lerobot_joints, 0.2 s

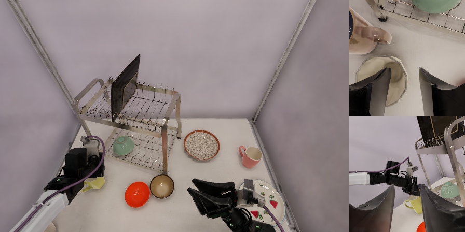R joints 43 22 15 40 -5 30, 159 -115 353, 56 64 53, 83 -41 -38, 34. L joints -6 67 44 -15 -6 -2, 331 294 147, 77 3 -63, 2 -100 -3, 38. Camera -51 -56 877, 69 1 -72, 1 -100 0
{"right_j1.pos": 42.9, "right_j2.pos": 22.2, "right_j3.pos": 14.5, "right_j4.pos": 39.9, "right_j5.pos": -5.3, "right_j6.pos": 30.2, "right_grip.pos": 39, "left_j1.pos": -5.8, "left_j2.pos": 66.8, "left_j3.pos": 44.1, "left_j4.pos": -14.7, "left_j5.pos": -5.7, "left_j6.pos": -2.3, "left_grip.pos": 44}

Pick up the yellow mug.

{"right_j1.pos": 42.9, "right_j2.pos": 22.2, "right_j3.pos": 14.5, "right_j4.pos": 39.9, "right_j5.pos": -5.3, "right_j6.pos": 30.2, "right_grip.pos": 39, "left_j1.pos": -6.6, "left_j2.pos": 66.6, "left_j3.pos": 40.4, "left_j4.pos": -10.7, "left_j5.pos": -6.8, "left_j6.pos": -2.6, "left_grip.pos": 43}
